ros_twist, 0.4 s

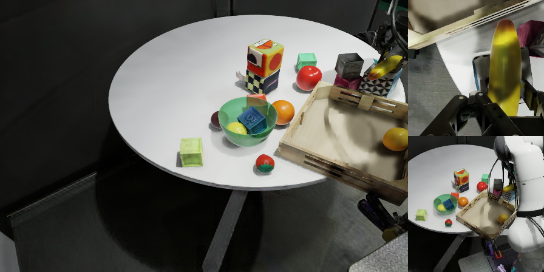R 552 -231 99, -3 18 -98, 99 15 0, 49. Camera 137 531 561, 65 -26 -71, -44 -90 -8

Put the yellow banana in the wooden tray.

twist: {linear: {x: 0.000, y: 0.001, z: 0.001}, angular: {x: -0.01, y: 0.00, z: 0.00}}
gripper: {position: 0.000}
